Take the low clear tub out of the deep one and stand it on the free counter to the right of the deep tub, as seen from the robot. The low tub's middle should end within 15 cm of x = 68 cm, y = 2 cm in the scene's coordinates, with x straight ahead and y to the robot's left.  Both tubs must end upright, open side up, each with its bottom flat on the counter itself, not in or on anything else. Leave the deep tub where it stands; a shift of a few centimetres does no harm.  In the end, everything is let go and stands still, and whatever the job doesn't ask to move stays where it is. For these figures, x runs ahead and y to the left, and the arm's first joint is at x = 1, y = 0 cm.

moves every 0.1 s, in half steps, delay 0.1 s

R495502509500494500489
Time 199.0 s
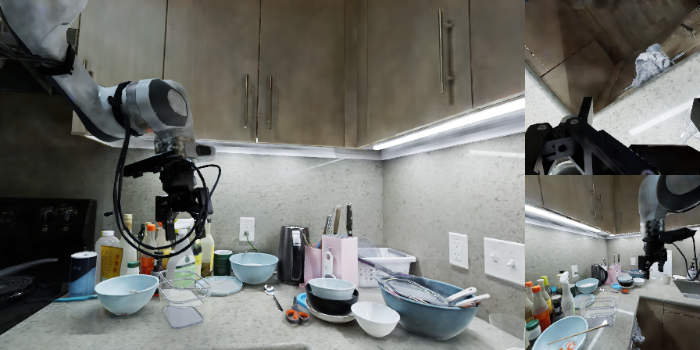C496 R458528391517598495416517552089e420433280

R491506518499490502489
R481514540498476503480
R473520561499466506489
R459528587498450508480
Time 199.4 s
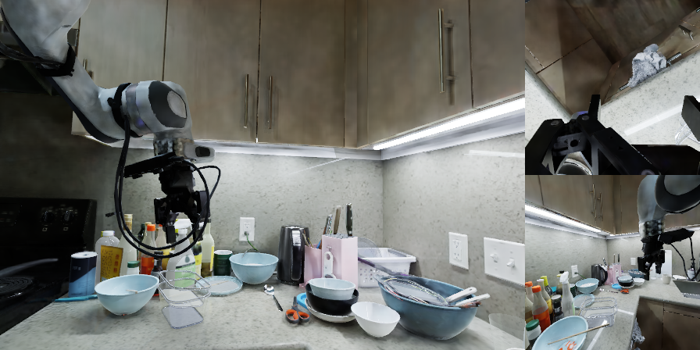C496 R456530395516599496412516545067e422433283

R452536607497440510489
R444544620496432511479
R442548628495430513488
R442552631495428513489
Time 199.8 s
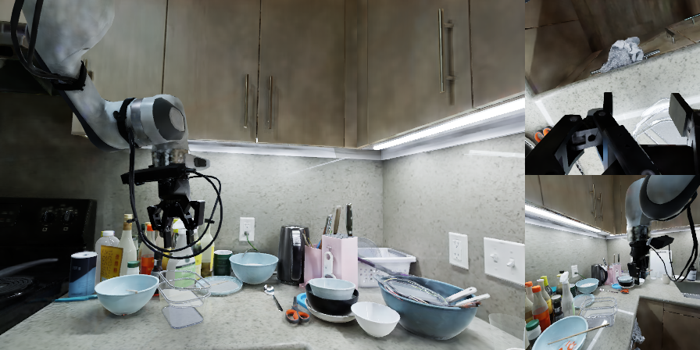C496 R449534407514599499403514520051e425433292

R443554634495426513500
R443556634495426513500
R441558633495426513500
R444558628496428514500
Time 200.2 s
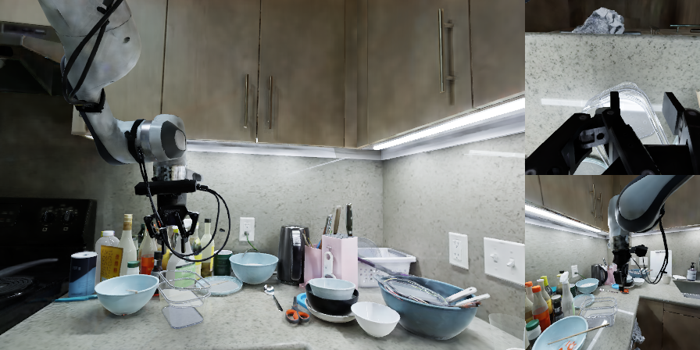C496 R440541424509600500402508484044e430436309

R449560623496432514500
R456556611496442511500
R461554600497450510500
R470546582497466505500
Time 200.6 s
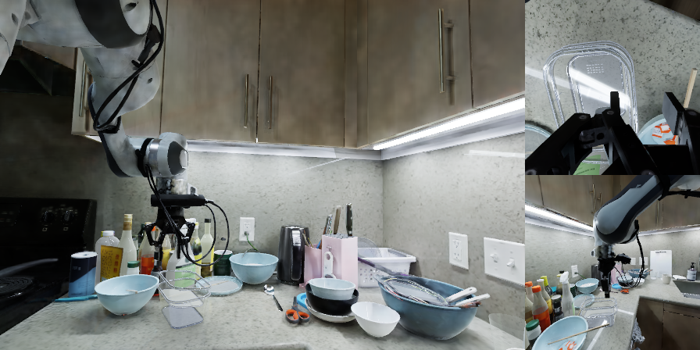C496 R432549439502600500412502453044e434443325

R476538567499480502500
R485528549498490499500
R490518536498494499500
R497510521
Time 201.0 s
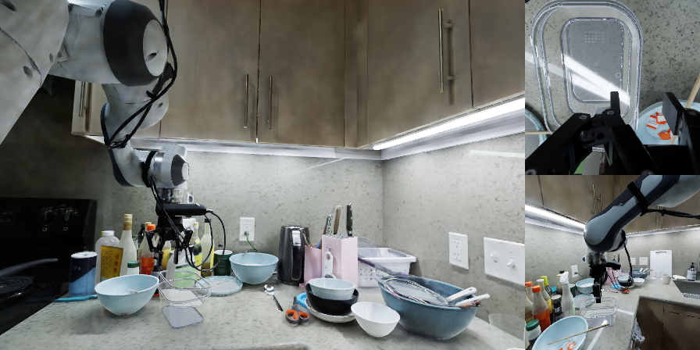C496 R428555448499600501417500445044e436449334

R503504511
R505500503
R504500500
R505500499
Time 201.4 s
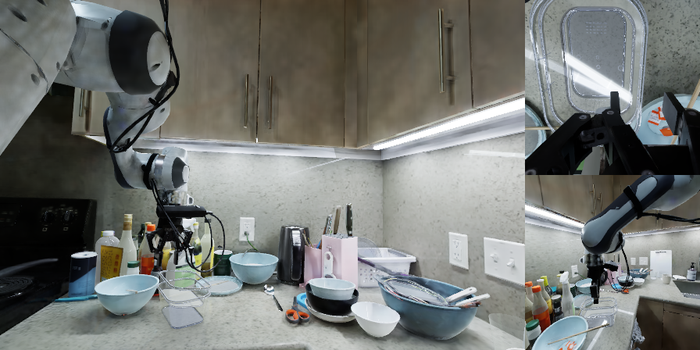C496 R428556450499600501417500444044e436451336

hold
hold
hold
hold
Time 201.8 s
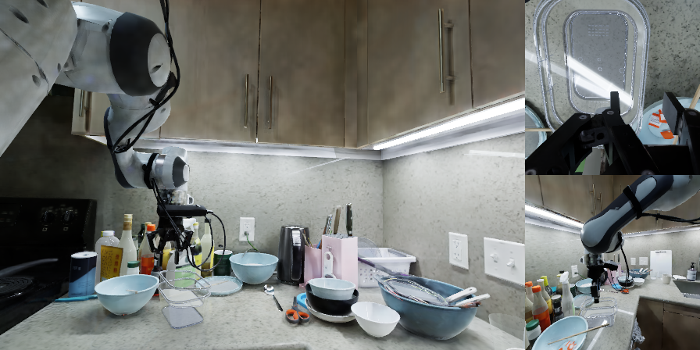C496 R428556450500600500417500444044e436451337

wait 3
R499506495
R496516491
R495536485500502500500
R493554480500504500500
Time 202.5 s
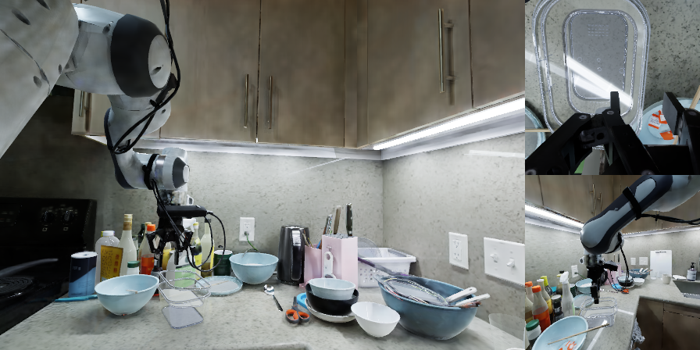C496 R428558450500600499418499443044e436452338

R494566483
R497570486503506499500
R498560492504508498500
R500550496505508499500
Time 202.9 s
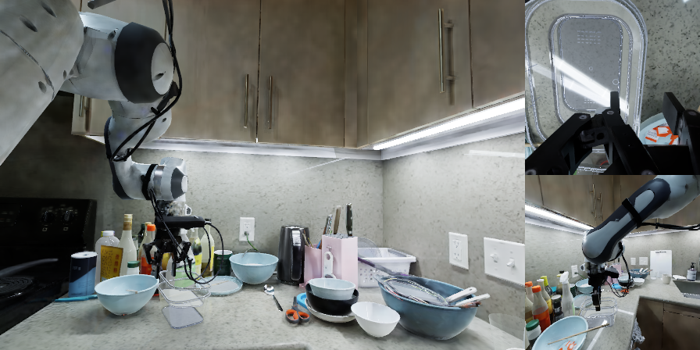C496 R427567448500600497418498443044e437453339

R501536498505506499489
R503524499505506499489
R504514498505506499460
R504506498505506499467
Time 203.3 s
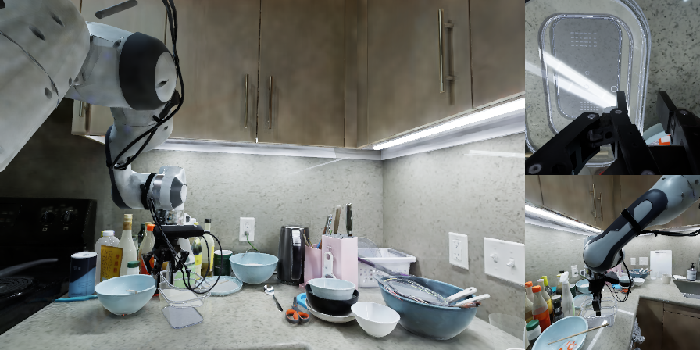C496 R426571448499600498418498443032e437455341

R505504496504506498469
R505502496504506498478
R505502496504506498488
R501504494504506498495
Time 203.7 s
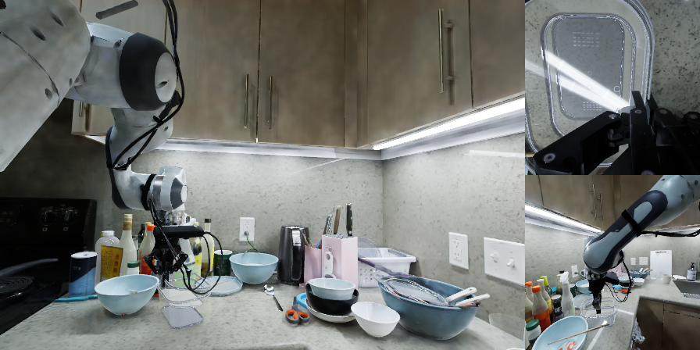C496 R427571448500600498417499444005e437455341

R500506493503504499495
R501504491501502498495
R502504492
R502504492
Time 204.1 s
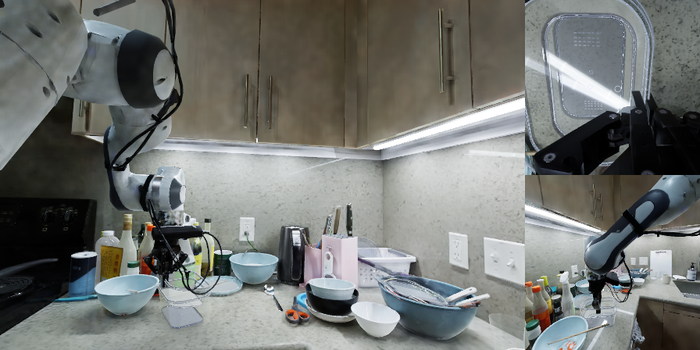C496 R427571449500600500417501445005e437454340

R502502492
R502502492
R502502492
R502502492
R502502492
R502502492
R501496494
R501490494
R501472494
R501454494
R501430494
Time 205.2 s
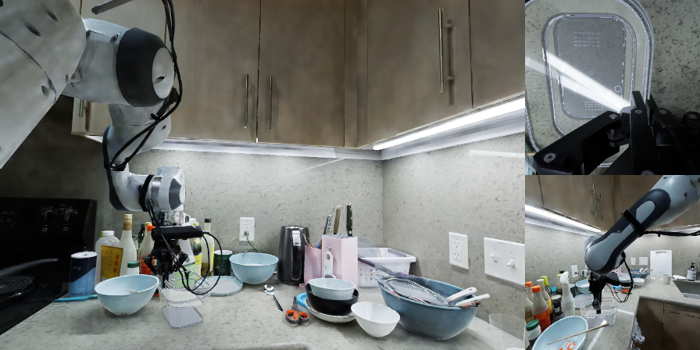C496 R427571448501600500416501445005e437454340

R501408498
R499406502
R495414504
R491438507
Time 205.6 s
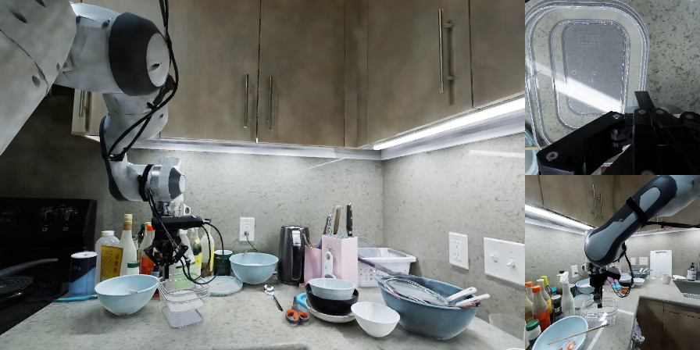C496 R428563447503600500416502445000e436451337

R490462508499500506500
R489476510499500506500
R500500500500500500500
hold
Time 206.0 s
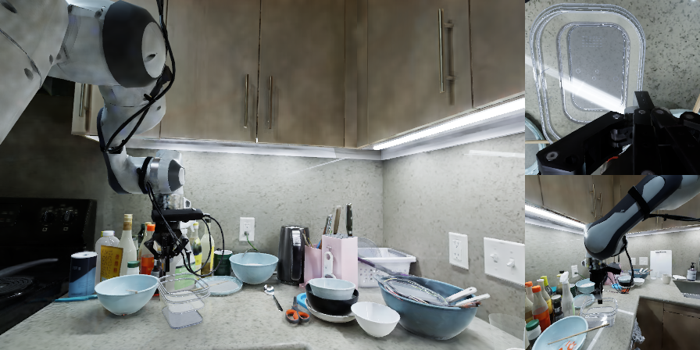C496 R428559446504600500416503446000e435449335

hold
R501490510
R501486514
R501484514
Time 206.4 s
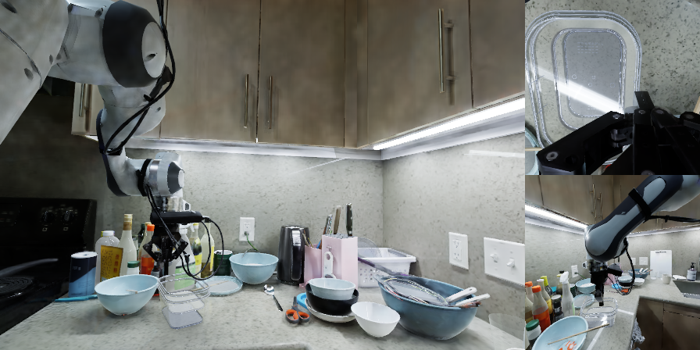C496 R428561445504600499416502446000e435449334

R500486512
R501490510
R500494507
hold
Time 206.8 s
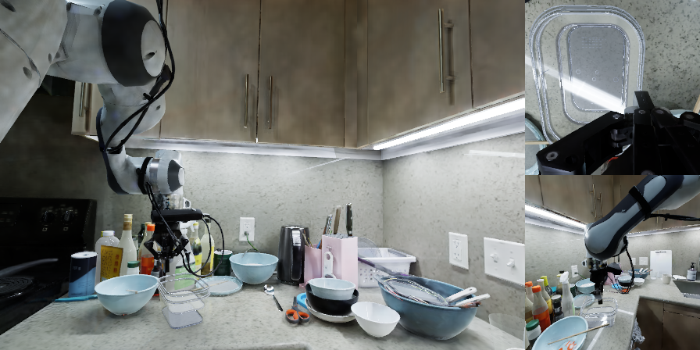C496 R429559446504600501416504446000e435449334

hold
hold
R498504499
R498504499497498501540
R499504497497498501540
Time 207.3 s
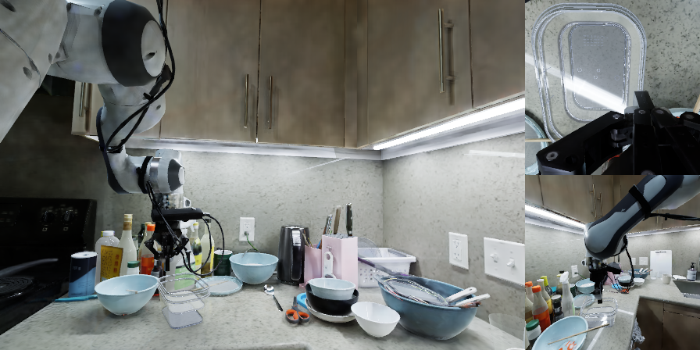C496 R429559446504600501416504446001e435449334

R498504499497500501540
R500504500499500502533
R499502502500500500524
R499502502500500500515
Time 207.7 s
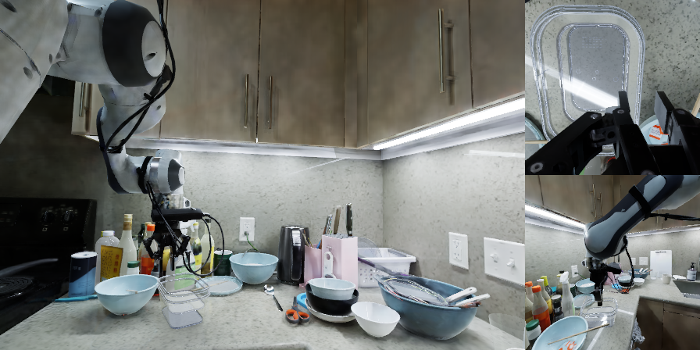C496 R429559446504600500416503446039e435449334

R499500502500500500506
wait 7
R490500501501500498500
R480498502503500495500
R477520503507502488500
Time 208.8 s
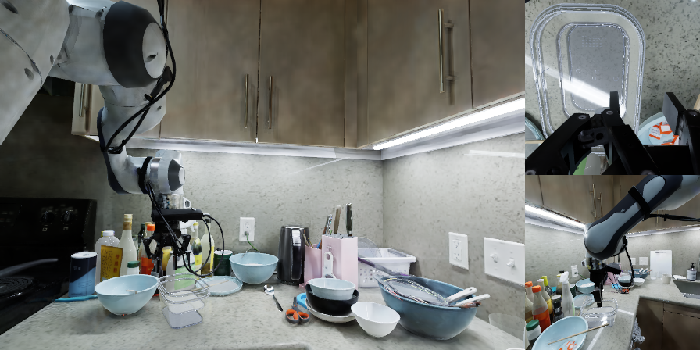C496 R428559446504600500416503445045e435449335

R476542504510504483500
R484562504511506486500
R492574502510506487500
R504568500509506493500
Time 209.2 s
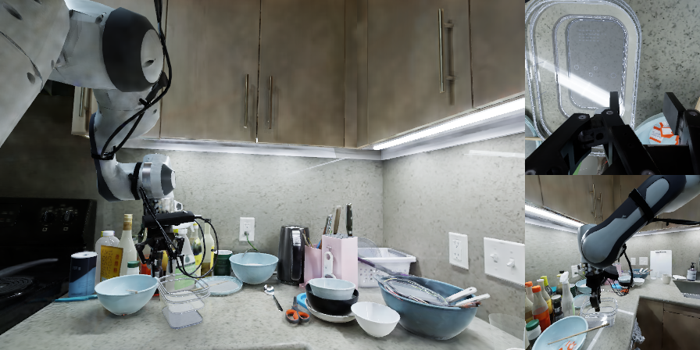C496 R425564447511599502417510445045e434450336

R509556501508506495500
R509538501507504497489
R506526501505504499489
R503514499505504499491
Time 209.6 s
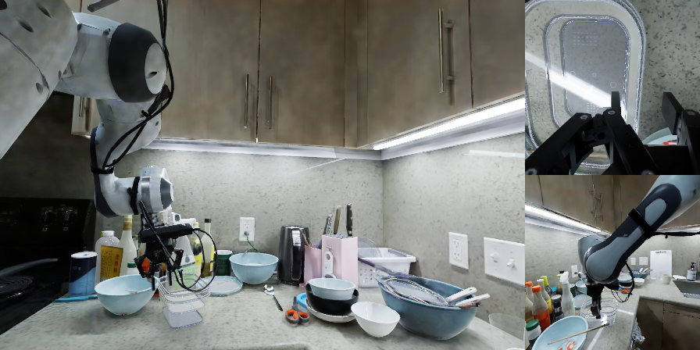C496 R426572447513599503417512445038e434453339

R502508501505504499500
R502504501505504499500
R502504501505504499500
R502504501505504499500
R502504501505504499500
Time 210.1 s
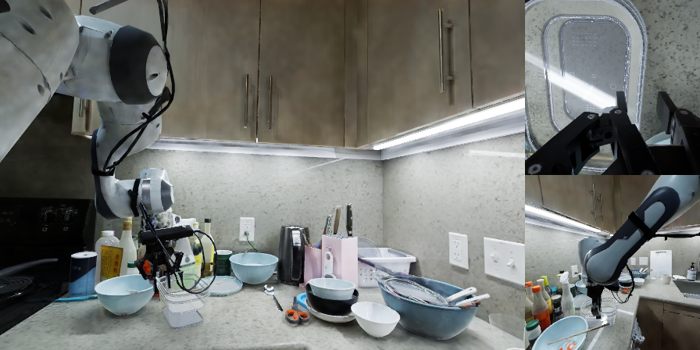C496 R426573447512599503417512445033e434453340

R501504498504504498500
R500502496
R499498495
R500496496
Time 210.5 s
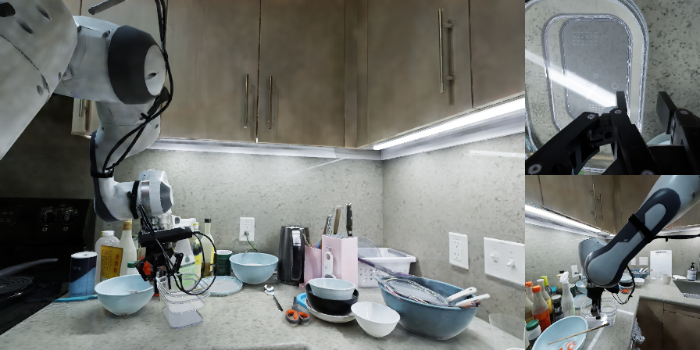C496 R426574448513599505416514447033e433453340

R502494497
R502494497
R502494497
R500494496
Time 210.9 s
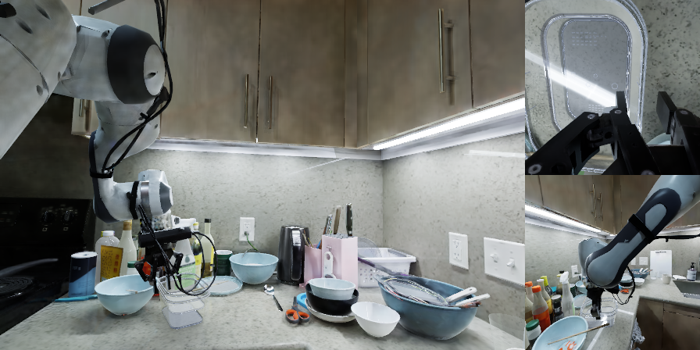C496 R426574447513599505416514447033e433453340

R500496496
hold
hold
hold
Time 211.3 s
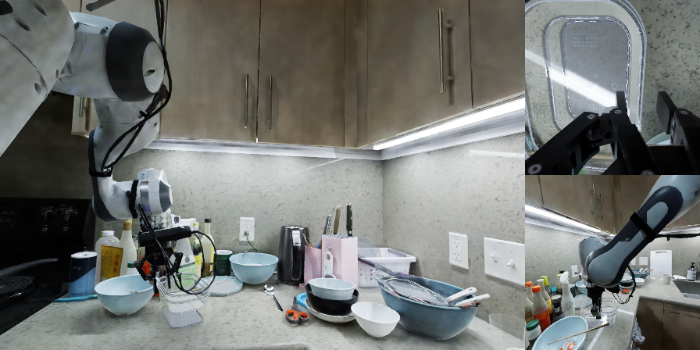C496 R426573447514599505416514447033e433453339

hold
R500500500500500500467
R500498500500500500467
R500498500500500500469
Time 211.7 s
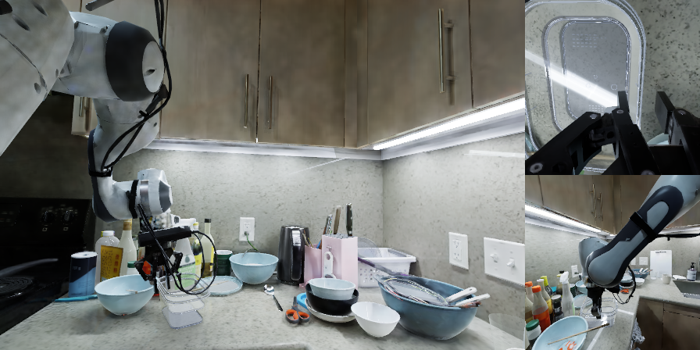C496 R426573447514599505416514447026e433453339

R500498500500500500479
R500498500500500500489
hold
hold
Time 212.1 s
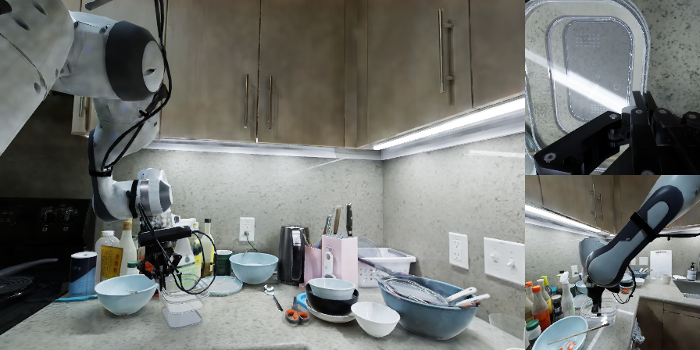C496 R426573447514599506416515447004e433452338

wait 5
R498490499
R497480501
R499458502
R500436500
R499418502
R496410502
R495422504
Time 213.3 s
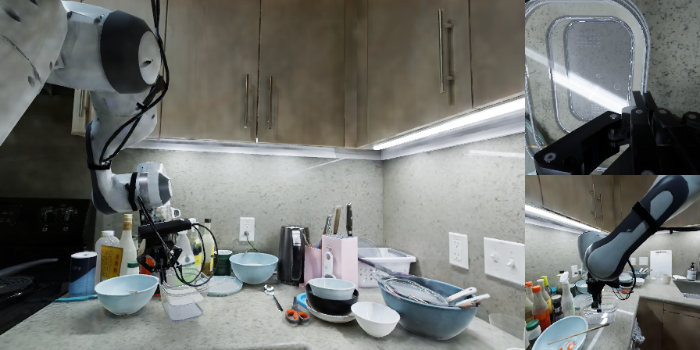C496 R426565447516599506416516448004e432450336

R495438504
R497462505499498506496
R497480505499496506496
R498488508499496506496
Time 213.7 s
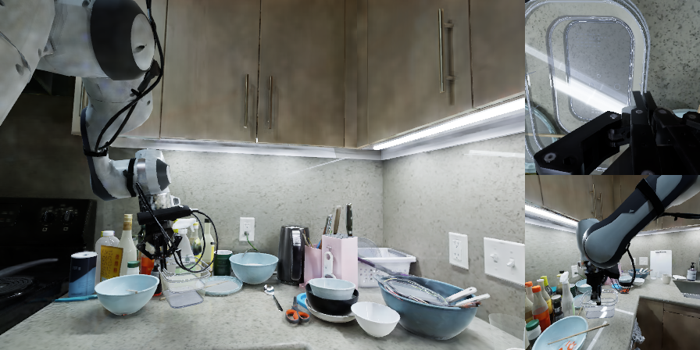C496 R426559446516598506416517449004e432448333

R496492507499496506496
R496492507499496506496
R496492507499496506496
R496492507497498505496
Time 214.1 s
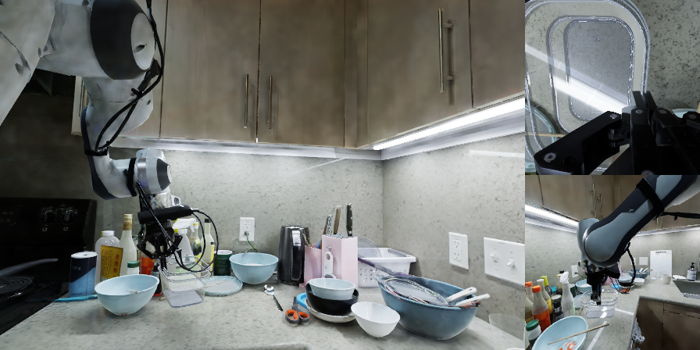C496 R426559446515599506416516448004e432447332

R498492508
R498494508
R499498506
R500504504
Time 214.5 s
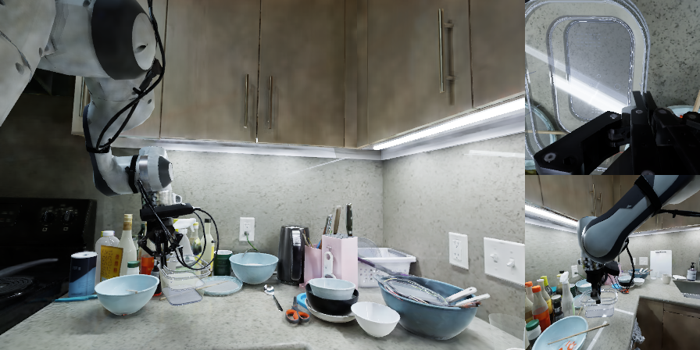C496 R426557447513599505416514447004e432448332

R499508502
R499508502
R500506504
R500502504
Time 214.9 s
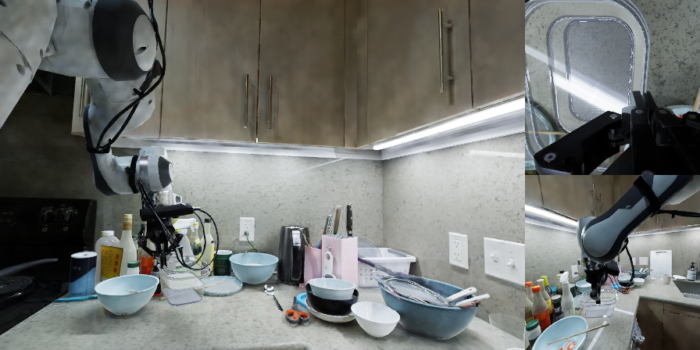C496 R426557447513599505416514447004e432448333

hold
hold
hold
hold
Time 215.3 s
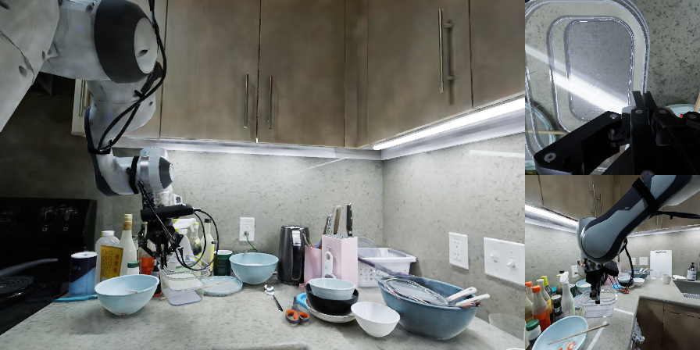C496 R426557447513599505416514447004e433448333

hold
R515500495
R527498493
R561496488
R590494482503500499496
R623492474503502499496
R642490466
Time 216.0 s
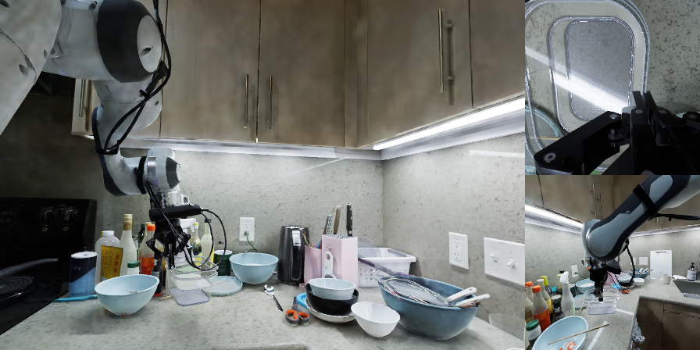C496 R434557447513599504416513448004e435448333

R651490462504502500496
R650492459506502501496
R646502459506502501496
R639512459507502500496
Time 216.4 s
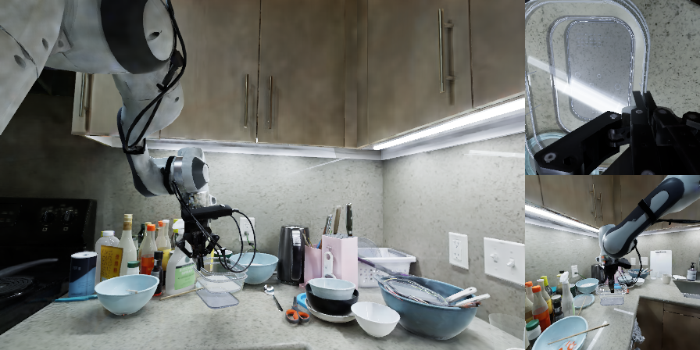C496 R457557444513599504415513450004e440447331

R609544465
R579570473
R541590482
R517602491
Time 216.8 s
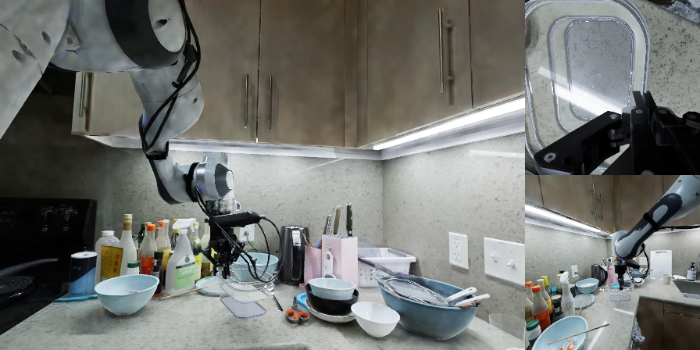C496 R475563439513599504414513451004e445448330

R505598496
R505588499
R507570500503498495496
R500500500500500500496
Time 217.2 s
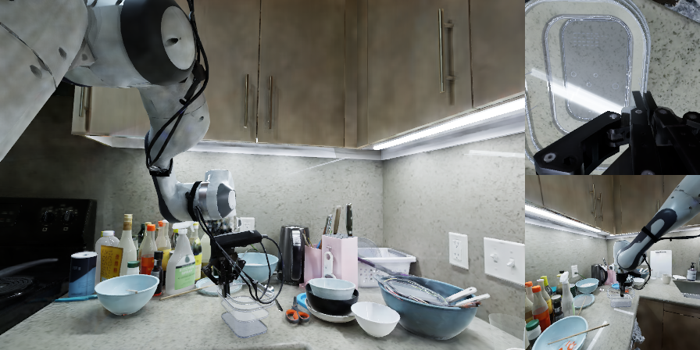C496 R475573439511599505414512451004e447451334

R500500500
hold
hold
R498504499
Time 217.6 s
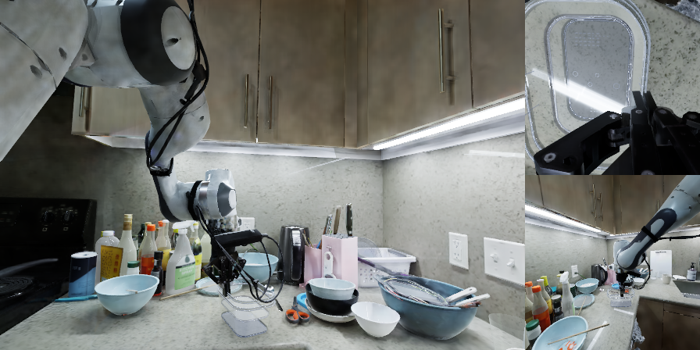C496 R475573439511599505414512451004e447451334

R497504498
R497504498
R492496498
R485486498
R457476505
R430466507499498497496
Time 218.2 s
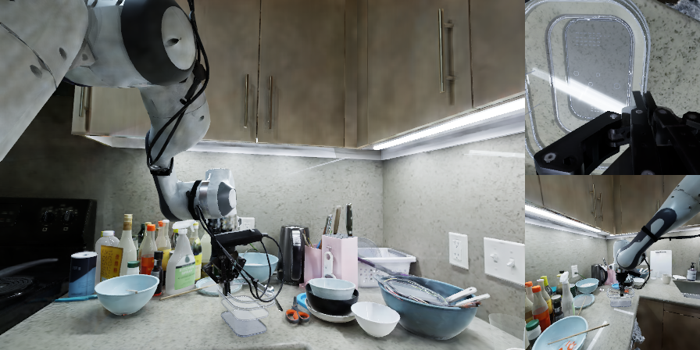C496 R474572440510599505414511451004e447451333

R402462511
R387458514501498494496
R381460515502498492496
R382464513501498491496
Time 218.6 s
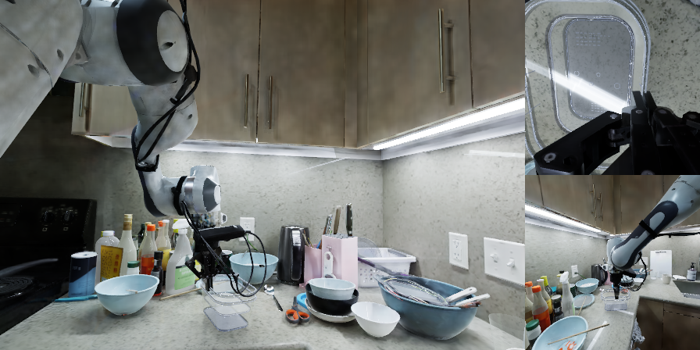C496 R456569443509600505415510448004e443450334

R391472511502498489496
R400480512502498489496
R413488513502500489496
R422494514501502491496
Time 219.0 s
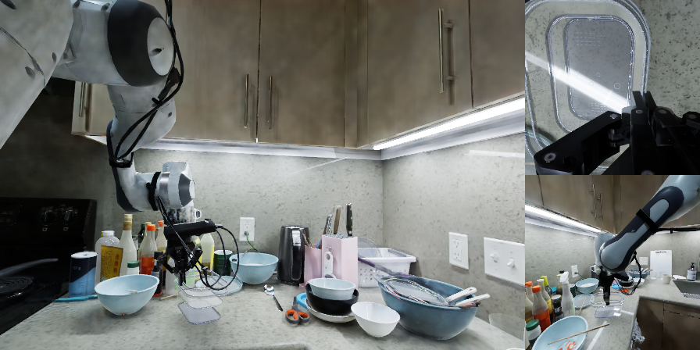C496 R437568445510599505417511446004e437450335

R437504516501502491496
R448514518502504492496
R468524518502504492496
R484530516502504492496
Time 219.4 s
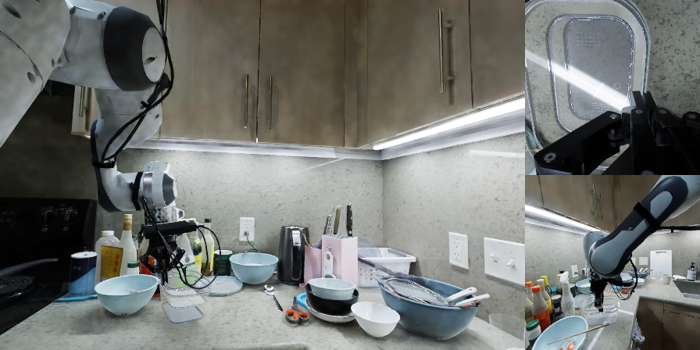C496 R427569445510599505417511446004e434450336

R498526515504502493496
R507520516504502493496
R510512518506502494496
R510512518505502496496
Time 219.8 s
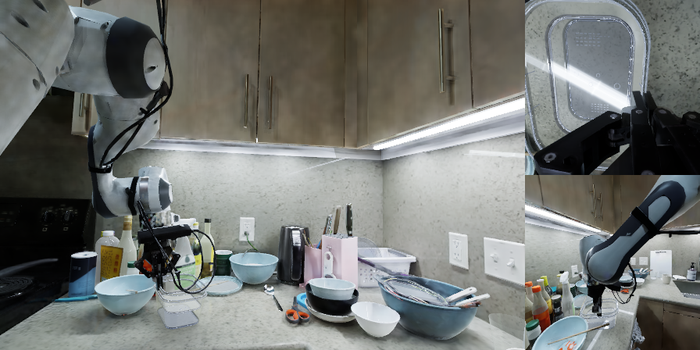C496 R425572445511599504417511446004e434452338

R510512518505502496496
R510512515505502496496
R510512515505502496496
R510512515505502496496
R510512515505502496496
R510510515505500496496
R509510512505500496496
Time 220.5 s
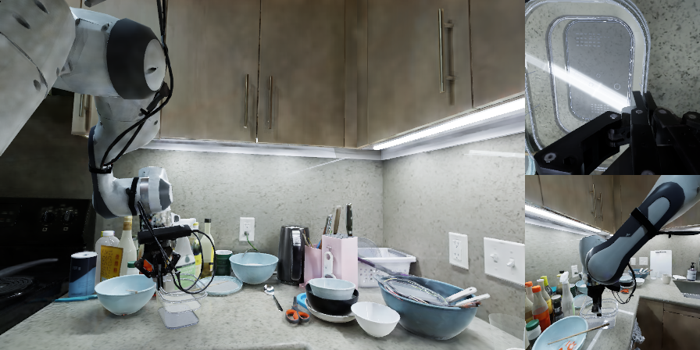C496 R425572446511599504416512447004e434452338

R509510512
R508508510
R508508510
R509508508
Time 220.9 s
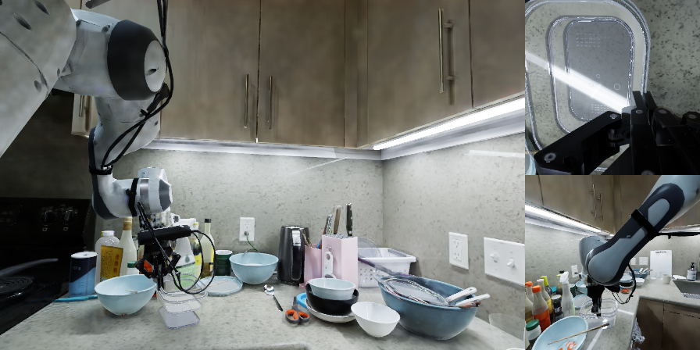C496 R425573446512599505416513446004e434452338

R509506505
R509506505
R509506505
R508506502
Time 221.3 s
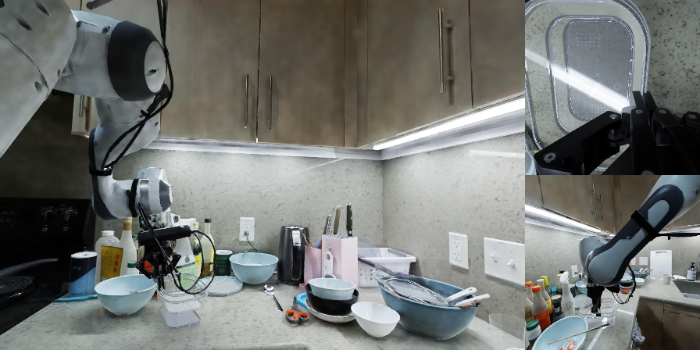C496 R425573447512599506417514447004e434452339

R506504501
R505504499
R505504499
R505504499
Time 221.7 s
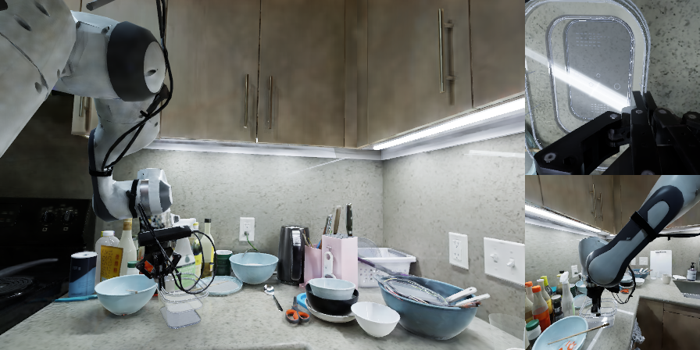C496 R425573447513599506417514447004e433453339

R507504500498502499514
R509504501
R509504501
R502500501500500500494
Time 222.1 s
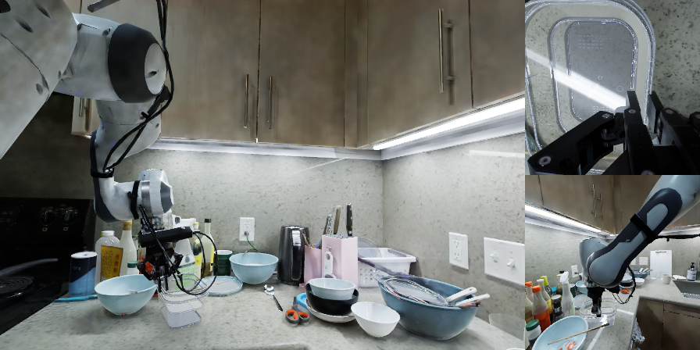C496 R427574448514599506416515447016e434453339

R495494501500500500490
R493496500500500500492
R496496500
R496498500
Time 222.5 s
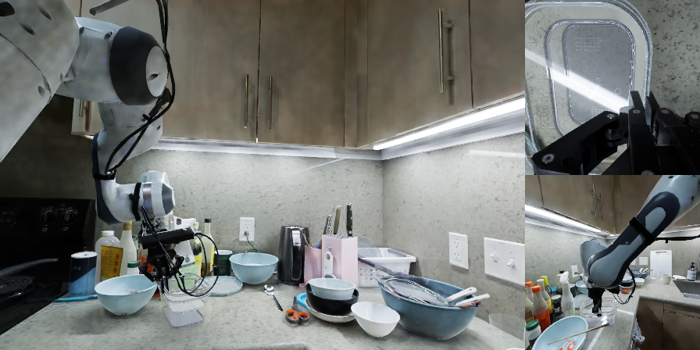C496 R428575448514599506416515447008e434454340

R497500501
R497502501
R497504501
R499506502
R499508502
R499510502
R499510502
R499510502
R499510502
R499510502
R499510502
R499510502
R499510502
R499510502
R499510502499500502492
R501514503499500502492
R501514503499500502494
R500514500
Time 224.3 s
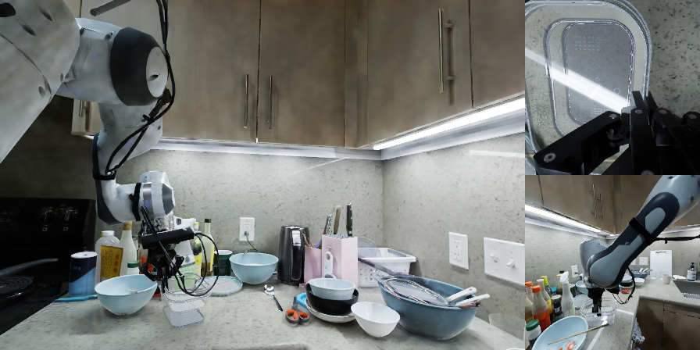C496 R428575448514599506416515447005e434454340

R500514500
R500514500
R501514498
R501514498
R501514498
R501514498
R504546500
R504550500
R506554501
R506554501
R506552501502498504496
